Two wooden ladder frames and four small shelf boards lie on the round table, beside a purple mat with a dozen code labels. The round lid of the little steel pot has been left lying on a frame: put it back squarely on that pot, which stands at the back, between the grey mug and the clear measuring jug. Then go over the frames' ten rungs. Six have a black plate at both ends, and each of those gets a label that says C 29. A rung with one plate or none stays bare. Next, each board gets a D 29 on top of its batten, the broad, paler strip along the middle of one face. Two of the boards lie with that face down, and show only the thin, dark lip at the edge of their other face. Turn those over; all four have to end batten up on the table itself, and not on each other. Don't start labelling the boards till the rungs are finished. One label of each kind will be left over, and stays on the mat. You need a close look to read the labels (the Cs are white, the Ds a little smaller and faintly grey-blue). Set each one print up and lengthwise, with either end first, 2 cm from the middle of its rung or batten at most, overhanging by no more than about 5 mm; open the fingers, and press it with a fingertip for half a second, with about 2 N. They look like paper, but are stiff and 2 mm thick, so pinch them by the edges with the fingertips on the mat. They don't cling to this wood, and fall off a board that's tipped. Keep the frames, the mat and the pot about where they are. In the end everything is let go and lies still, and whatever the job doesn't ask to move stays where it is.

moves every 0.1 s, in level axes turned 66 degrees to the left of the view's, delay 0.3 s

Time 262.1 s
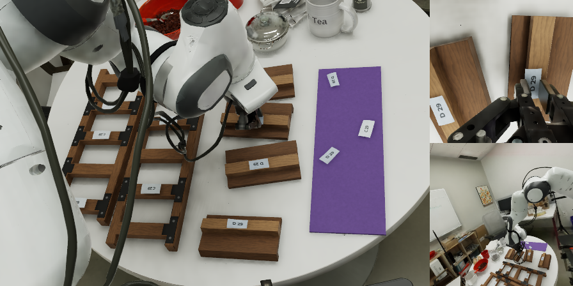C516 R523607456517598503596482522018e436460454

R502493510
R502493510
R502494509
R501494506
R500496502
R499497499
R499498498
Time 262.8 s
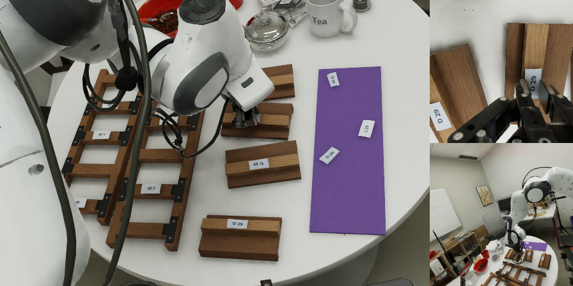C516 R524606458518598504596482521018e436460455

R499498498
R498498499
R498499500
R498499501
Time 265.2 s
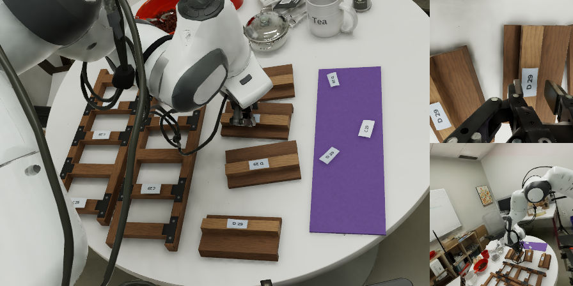C516 R525604458517598504596482520033e435459455

R512503501
R509506500
R507508499
R507509498
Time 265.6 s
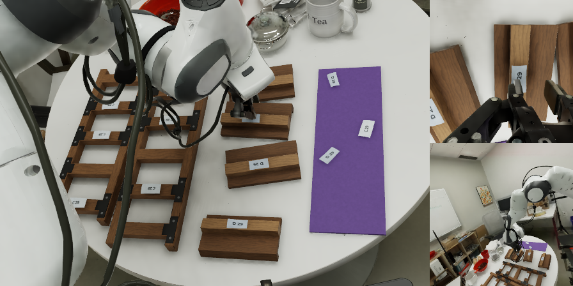C516 R527602459517598505597482519033e435459455

R507510498
R507511498
R507512498
R507513499
R508513499
R508513500
R509512500
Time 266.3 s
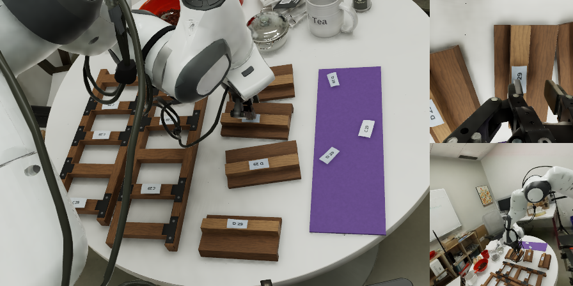C516 R527603458517598505597482519033e435459455

R510511501
R510510501
R510508501
R509506501
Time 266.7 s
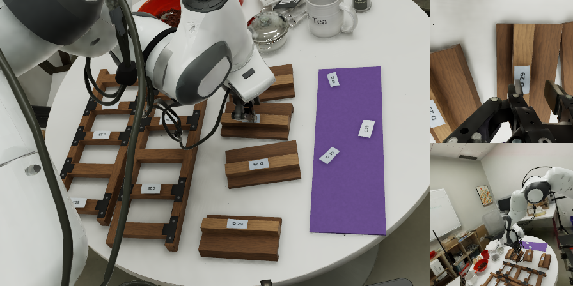C516 R526604458517599505597483519033e435460455

R508506500
R507505500
R506505500
R506505499
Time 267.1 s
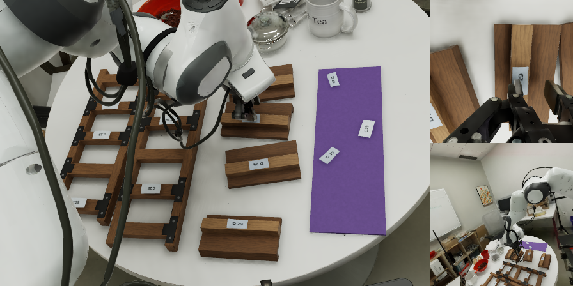C516 R527604459517598505597483519033e436460455

R506505499
R506505499
R506505499
R505504499
R503502499
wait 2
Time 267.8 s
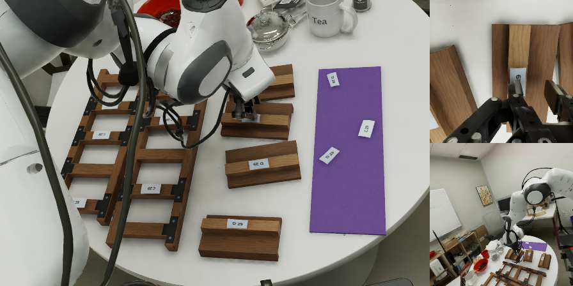C516 R528605459517598504596483520033e436461455

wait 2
R499496500
R498492501
R498485501
R498479501
R497472497
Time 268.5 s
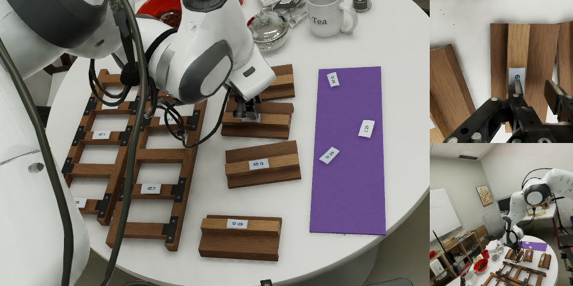C516 R529606459517598504596482520033e437462455

R494467495
R485471476500497503500
R475476457499493505500
R466484435497484508500
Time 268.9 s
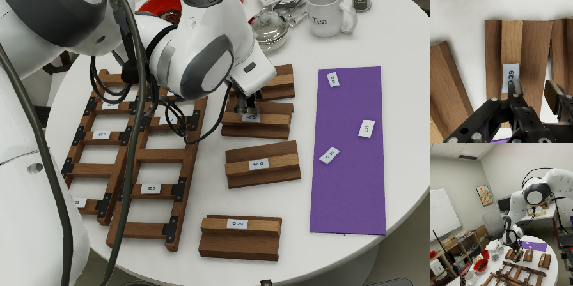C516 R531603458519598503596481520033e436461455

R461489420497477510500
R460497419497468512506
R462504424498462513506
R467511446499457512506
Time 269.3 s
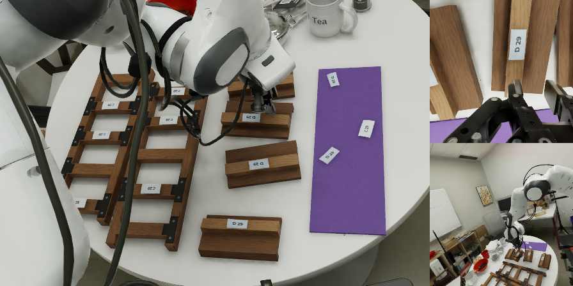C516 R528600442514599500594486530033e437457449

R472517465500455510500
R479517484501455506500
R483518494501457504500
R488517499501463502500
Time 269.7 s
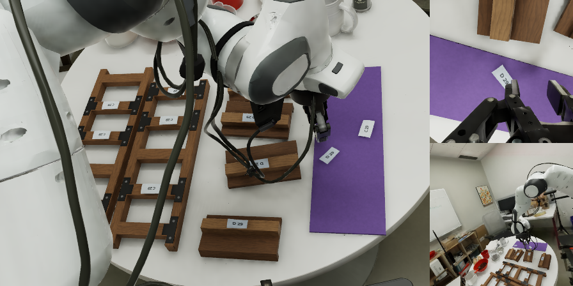C516 R521604419503600498578499563040e442455438

R492515499501469500500e508503483
R495511499501478499500e506502487
R496508499501485499500
R497505498500490499500
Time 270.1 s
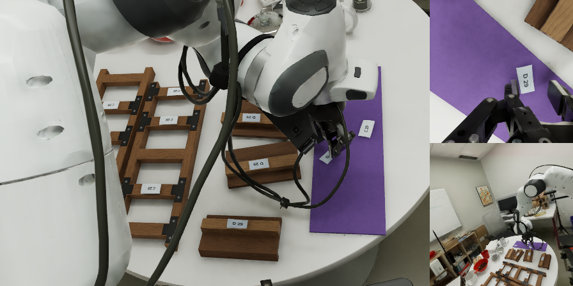C516 R517610417499600500550501587040e446456432

R498503500500493499500
R499503501500495499500
R499503501500496499500
R499503500500497499500
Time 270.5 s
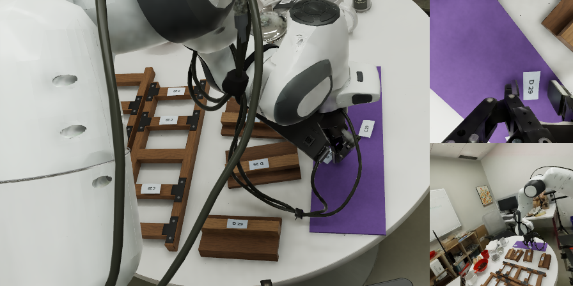C516 R516612416499600500541500591040e447458430

R499502499500497499500
R499501499500497499500
R499500500500497499500
R499500500500497499500
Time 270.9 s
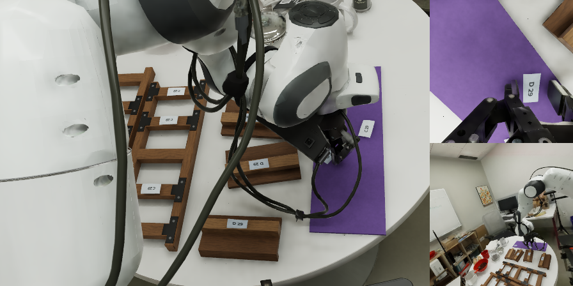C516 R516613416499600500541501591040e448458430

R499500500500497499500
R499500500
hold
R498499500
